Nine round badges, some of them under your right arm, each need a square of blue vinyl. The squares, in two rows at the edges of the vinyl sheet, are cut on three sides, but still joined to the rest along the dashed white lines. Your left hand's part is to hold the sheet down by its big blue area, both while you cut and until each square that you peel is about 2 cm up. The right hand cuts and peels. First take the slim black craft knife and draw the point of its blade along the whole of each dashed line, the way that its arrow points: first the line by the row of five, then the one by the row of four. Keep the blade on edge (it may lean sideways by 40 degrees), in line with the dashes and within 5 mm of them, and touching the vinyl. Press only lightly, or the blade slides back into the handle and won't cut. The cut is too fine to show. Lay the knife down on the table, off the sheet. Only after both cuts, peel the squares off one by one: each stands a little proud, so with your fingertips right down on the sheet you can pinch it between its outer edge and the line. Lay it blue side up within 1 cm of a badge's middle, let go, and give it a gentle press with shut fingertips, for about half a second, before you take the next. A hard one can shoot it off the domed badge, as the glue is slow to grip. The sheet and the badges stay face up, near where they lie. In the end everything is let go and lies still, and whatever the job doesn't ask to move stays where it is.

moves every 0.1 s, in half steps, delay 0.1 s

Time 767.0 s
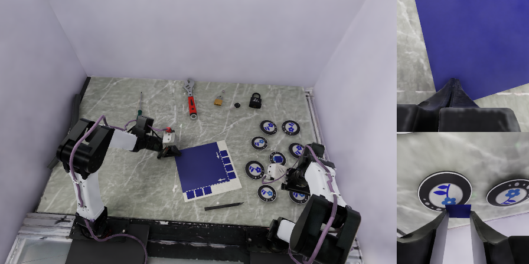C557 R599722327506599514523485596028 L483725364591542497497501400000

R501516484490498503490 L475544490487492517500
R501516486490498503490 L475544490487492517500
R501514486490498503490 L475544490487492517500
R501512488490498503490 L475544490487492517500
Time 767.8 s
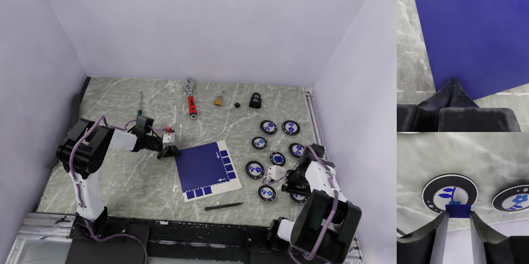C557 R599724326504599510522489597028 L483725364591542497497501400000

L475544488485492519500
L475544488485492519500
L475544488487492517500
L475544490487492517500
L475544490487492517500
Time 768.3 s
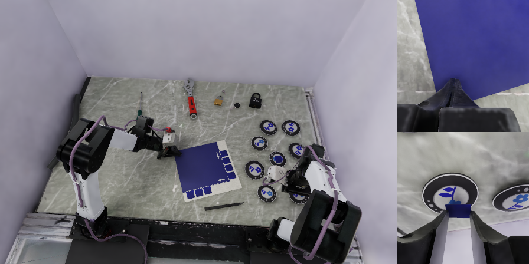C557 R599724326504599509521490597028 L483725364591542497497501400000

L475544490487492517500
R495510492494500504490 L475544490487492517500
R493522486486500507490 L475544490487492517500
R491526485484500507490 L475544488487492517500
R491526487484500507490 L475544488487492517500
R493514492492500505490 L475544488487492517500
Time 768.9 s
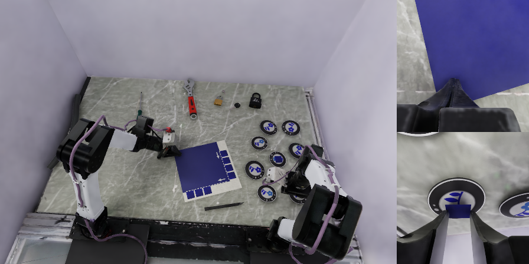C557 R598726324502600504522495597028 L483725364591542497497501400000

R496506496 L475544488485492519500
R496504498 L475544488485492519500
R496504498 L475544488487492517500
R498504498 L475544490487492517500
R496504498 L475544490487492517500
R498504498 L475544488487492517500
R498504498 L475544490487492517500
R498502500498500502514 L475544488487492517500
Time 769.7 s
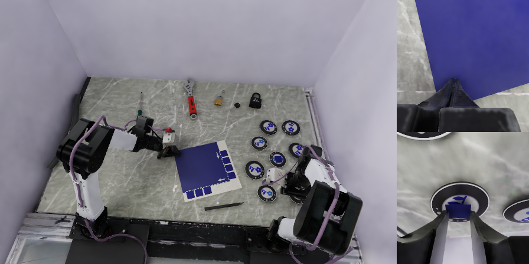C557 R598728323501600502522498598028 L483725364591542497497501400000

R498502500500500502510 L475544488487492517500
R498500502500500500509 L475544488487492519500
L475544488485492519500
L475544488485492519500
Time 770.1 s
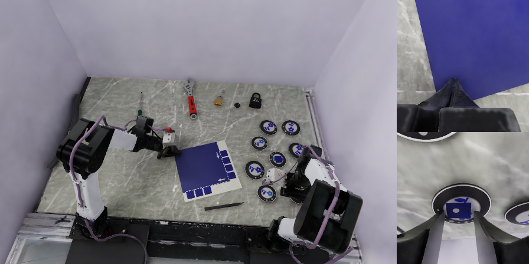C557 R598728323501600501522499598037 L483725364591542497497501400000

L475544490487492517500
R505476514514500495500 L475544490487492517500
R510452525525500488500 L475542490487492517500
R512450525527500488500 L475542490487492517500
R507458522523500490500 L475544490487492517500
R505480512512500495500 L475544490487492517500
R500492506 L475544490487492517500
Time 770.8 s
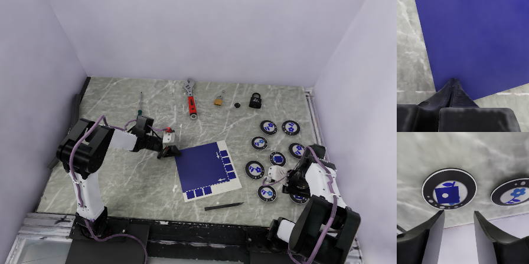C557 R599722326506599512522487597037 L483725364591542497497501400000

R498508498496500502462 L475544490487492517500
R493522492488500507462 L475544490487492517500
R493528490486500507477 L475544490487492517500
R493528490486500507500 L475544490487492517500
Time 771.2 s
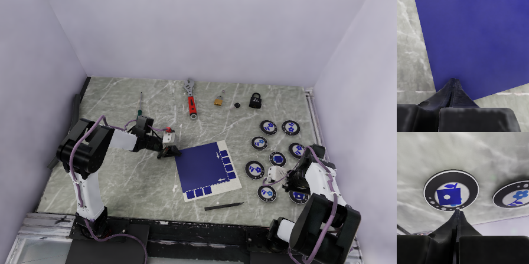C557 R599725324504600507522492597000 L483725364591542497497501400000

R496518494492500505500 L475544490487492517500
R496514496494500504500 L475544490487492517500
R498510498 L475544488487492517500
R498510498496500502500 L475544488487492517500
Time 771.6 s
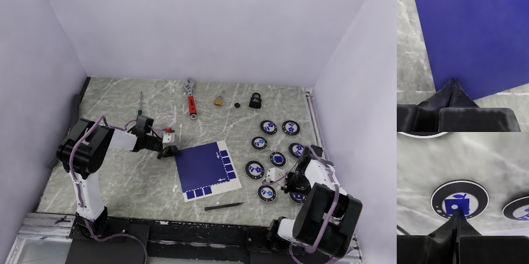C557 R598727323501600502522497598000 L483725364591542497497501400000

R498510498496500502500 L475544488487492517500
R498510498494500502500 L475544488485492519500
R498508500 L475544488485492519500
R498506500 L475544488487492517500
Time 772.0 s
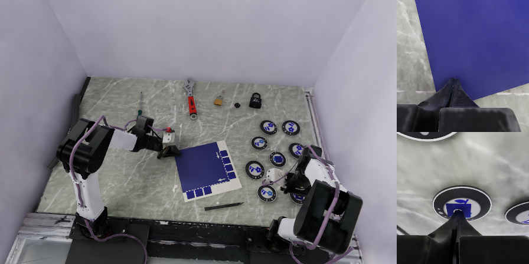C557 R598728323501600501522499598000 L483725364591542497497501400000

R498506500 L475544490487492517500
R498506500 L475544490487492517500
R498506500 L475544488487492517500
R500506498 L475544490487492517500
R500506498 L475544488487492517500
R500506498 L475544488485492517500
R503488510508500497500 L475544488487492519500
R507468520520500493500 L475544488487492517500
R510456525525500490500 L475544490487492517500
R510448527529500488500 L475544490487492517500
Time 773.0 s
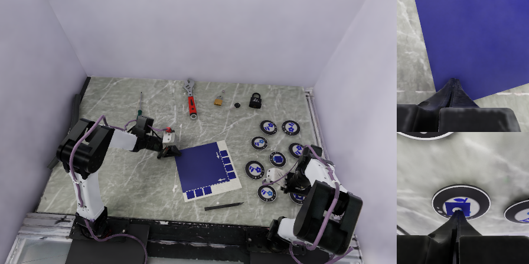C557 R599725324503600505522494597000 L483725364591542497497501400000

R481446551529494490500 L475544488487492517500
R453444573528488494500 L475544488487492517500
R410452594522480501500 L475544488487492517500
R387452606520480507500 L475544488485492519500
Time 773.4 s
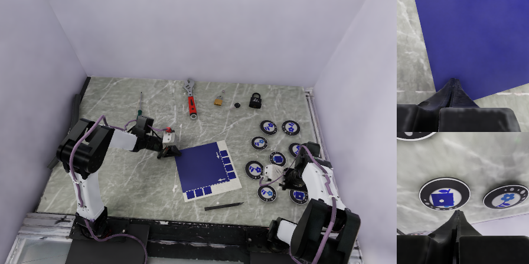C557 R592720331505599516512484598000 L483725364591542497497501400000

R368460599517484509540 L475544488485492519500
R355474584509488513540 L475544488487492517500
R346482562505490514533 L475544490487492517500
R341484551505492514500 L475544490487492517500
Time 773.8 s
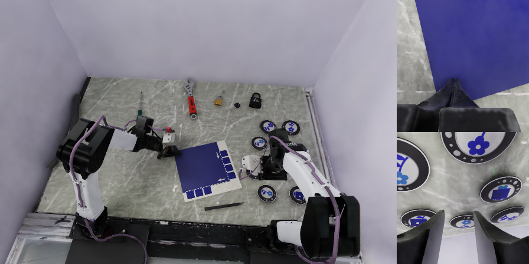C557 R570717343499598518496482598039 L483725364591542497497501400000

R336486531503492514500 L475544488487492517500
R331490517503494514500 L475544490487492517500
R332494499501494514500 L475544488487492517500
R333496485501494514500 L475544488487492519500
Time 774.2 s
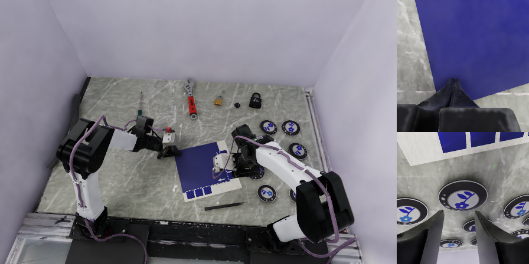C557 R544717344494599514484485598039 L483725364591542497497501400000

R336500469499494512500 L475544488487492519500
R335504457499494512500 L475544488487492517500
R352510452497496510500 L475544490487492517500
R372514448497498508500 L475544490487492517500
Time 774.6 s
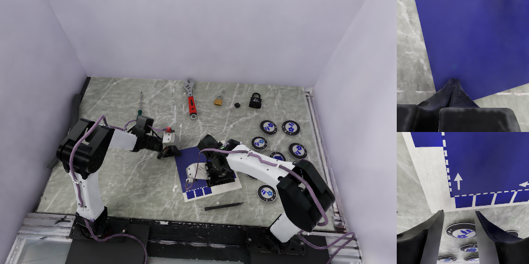C557 R524720337493599510474489596039 L483725364591542497497501400000

R403514460496502506500 L475544488487492519500
R424514473498504506500 L475544488487492517500
R447510490500508506500 L475544490487492517500
R460508499500508506500 L475544490487492517500
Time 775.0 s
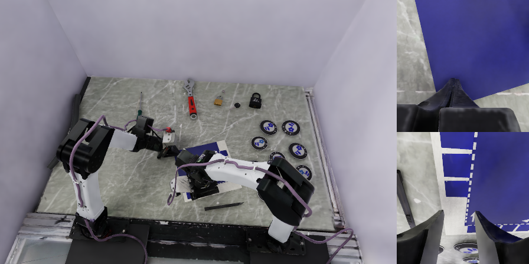C557 R512724328496600505469494595039 L483725364591542497497501400000

R466500506503506508500 L475544488487492517500
R467494512505506510500 L475544488487492517500
R467490514505504512500 L475544490487492517500
R467488514505504512500 L475544488485492519500
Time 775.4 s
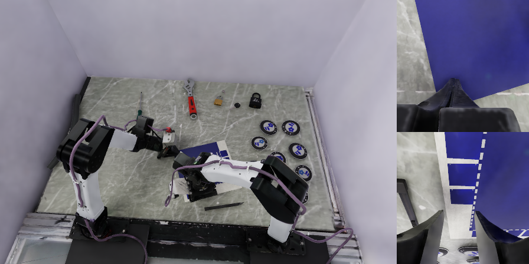C557 R512726326498600504471496596039 L483725364591542497497501400000

R467488516505504512500 L475544488485492519500
R467490514505502512500 L475544490487492517500
R473492512505502510500 L475542490487492517500
R482496507503502508500 L475544490487492517500
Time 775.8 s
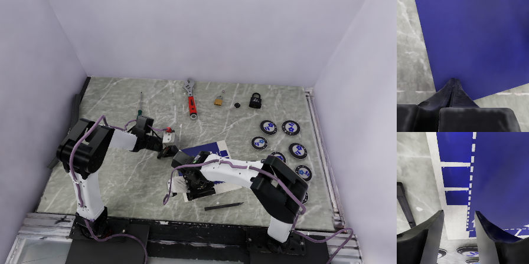C557 R509725328495600506473493596039 L483725364591542497497501400000

R492498503 L475544490487492517500
R494500500 L475544490487492517500
L475544490487492517500
L475544490487492517500
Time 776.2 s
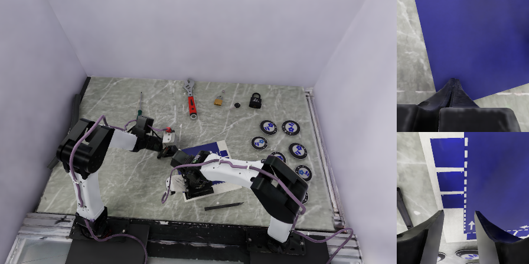C557 R508725328493600506474492596039 L483725364591542497497501400000

L475544490487492517500
L475544490487492517500
L475544490487492517500
R506512496498500494500 L475544490487492517500
R510526493493500490500 L475544488487492517500
R515538491491500487500 L475544490487492517500
R519544489491500483500 L475544488487492519500
R519542489491500485500 L475544488485492519500
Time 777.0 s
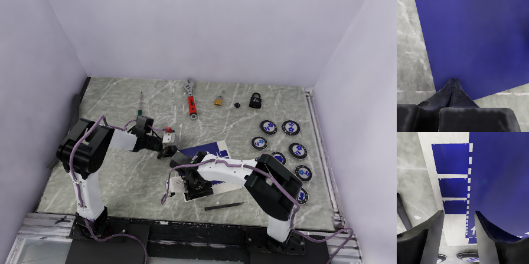C557 R509729327497600503473496596039 L483725364591542497497501400000

R519540489491500485500 L475544488487492517500
R517534491493500488500 L475544490487492517500
R517534491493498488500 L475544490487492517500
R517534491493498492460 L475544488487492517500
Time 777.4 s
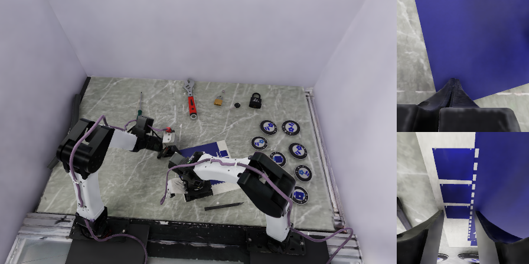C557 R509731327501600501473499596039 L483725364591542497497501400000

R517532491493498492460 L475544488487492517500
R521532483491498493473 L475544488487492517500
R521532483491498493473 L475544488487492519500
R521532483491498493473 L475544488485492519500
R509504489496498502490 L475544488485492519500
R500478496503498510490 L475544490487492517500
R494460500507498516490 L475544490487492517500
R488444503509498521490 L475544490487492517500
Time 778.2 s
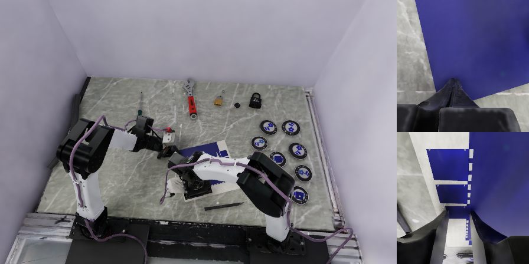C557 R509730328501600503473498596028 L483725364591542497497501400000

R498424536516498525490 L475544490487492517500
R516420565518498523490 L475544490487492517500
R547434601515498513490 L475544490487492517500
R569446630514498505490 L475544490487492517500
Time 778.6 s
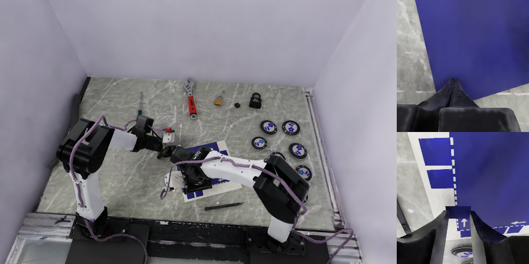C557 R507721333489599509475489596028 L483725364591542497497501400000

R587458636512494499490 L475544490487492519500
R599470628510490493490 L475544490487492517500
R612488611505486488490 L475544490487492517500
R619500602499486484490 L475544490487492517500
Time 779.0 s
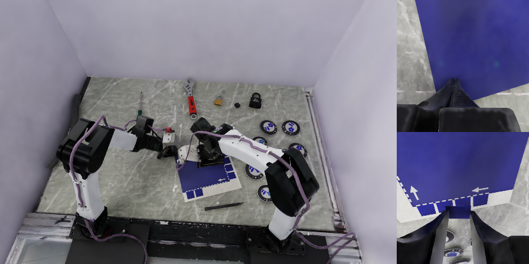C557 R519714355487598518481480596028 L483725364591542497497501400000

R628508592497484482490 L475544490487492517500
R634508585495484482490 L475544490487492517500
R641510573493484484490 L475544490487492517500
R645512564491486485490 L475544490487492517500
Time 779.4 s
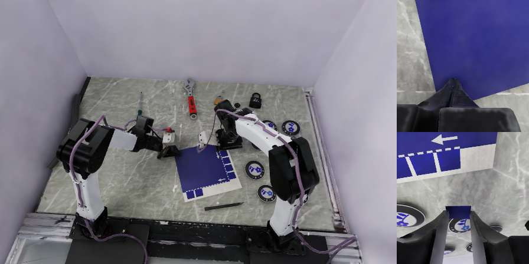C557 R541715374493598518480481596028 L483725364591542497497501400000

R635518547489486487490 L475544490487492517500
R623524534487486487490 L475544490487492519500
R593526514485484489490 L475544490487492517500
R571526505485484491490 L475544490487492517500
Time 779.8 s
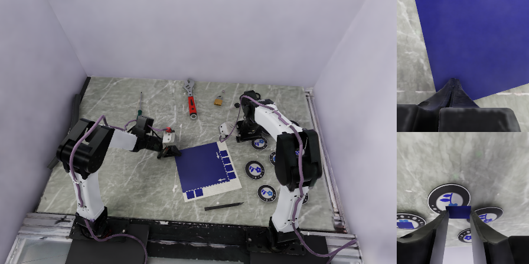C557 R561718383497599515479485596028 L483725364591542497497501400000

R546524495485486493490 L475544490487492517500
R529520490488488495490 L475544490487492517500
R519514487490492497490 L475544490487492517500
R515506487492494497490 L475544490487492517500
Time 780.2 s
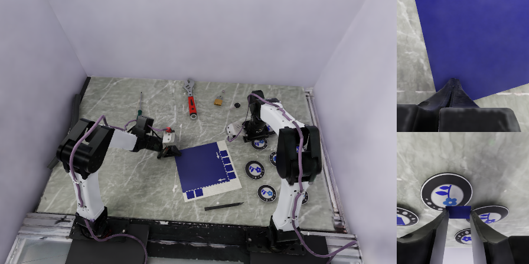C557 R565721384498599512475488596028 L483725364591542497497501400000

R515504487492496497490 L475544490487492517500
R515502487492496497490 L475544490487492517500
R515504485492496497490 L475544490487492519500
R515504485492496497490 L475544488487492519500
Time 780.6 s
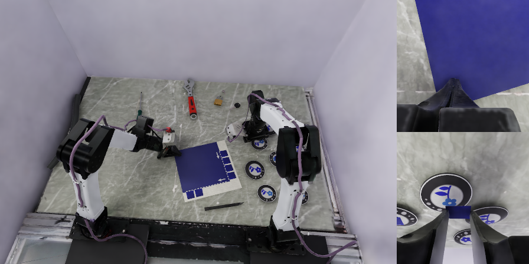C557 R565721384498599511474489596028 L483725364591542497497501400000

R513504487494498496490 L475544490487492517500
R509504489 L475542490487492517500
R506502494 L475544490487492517500
R504502496 L475544490487492517500
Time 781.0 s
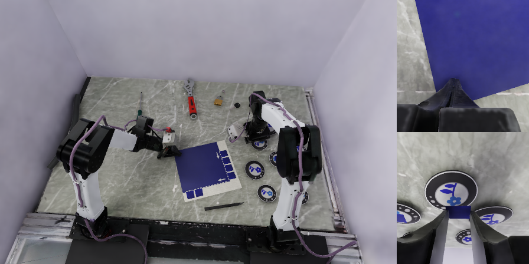C557 R566722382498600509473491596028 L483725364591542497497501400000

R504502496 L475544490487492517500
L475544490487492517500
L475544490487492517500
L475544490487492517500
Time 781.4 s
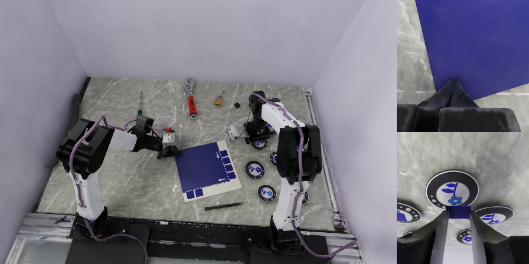C557 R566721382499600508473492596028 L483725364591542497497501400000

L475544490487492517500
R500514494496500500490 L475544490487492517500
R499524490492500501490 L475544490487492519500
R499534486488500501490 L475544490487492517500
